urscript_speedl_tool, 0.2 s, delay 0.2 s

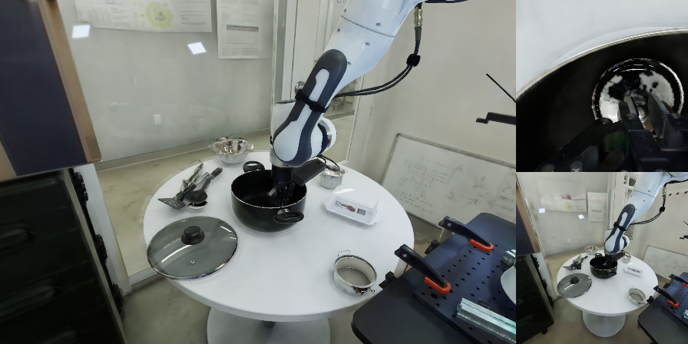R 83 479 685, 0 100 -1, -65 -1 -76, 17. Camera 520, 1 45 89, 100 -2 0

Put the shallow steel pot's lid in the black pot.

speedl(in_tool([0.000, 0.000, 0.000, 0.00, 0.00, 0.00]), a=5)
rq_move(255)
